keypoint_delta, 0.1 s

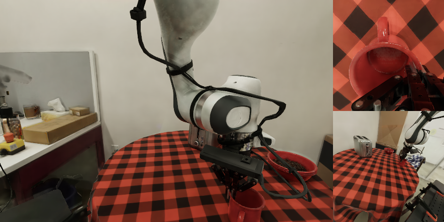R 191 362 412, 0 100 0, -77 0 63, 4. Camera 424, 0 25 97, 100 0 0

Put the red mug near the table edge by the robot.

R471471502497501502504501497
